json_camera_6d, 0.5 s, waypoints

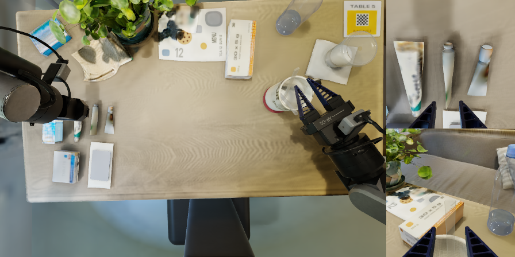R 270 -106 520, -52 -85 10, 85 -52 -4, 32. L -323 -39 622, 2 4 100, 100 6 -3, 25. Camera 699, -2 5 -100
{"right": {"position": [0.270, -0.106, 0.520], "rotation": [-0.088, -0.058, -0.994, 0.852, -0.522, -0.044], "gripper": 0.032}, "left": {"position": [-0.323, -0.039, 0.622], "rotation": [0.060, -0.997, 0.037, 0.998, 0.059, -0.025], "gripper": 0.025}}

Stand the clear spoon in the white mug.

{"right": {"position": [0.281, -0.086, 0.495], "rotation": [-0.083, -0.066, -0.994, 0.852, -0.523, -0.036], "gripper": 0.035}, "left": {"position": [-0.323, -0.039, 0.622], "rotation": [0.058, -0.998, 0.036, 0.998, 0.058, -0.025], "gripper": 0.026}}
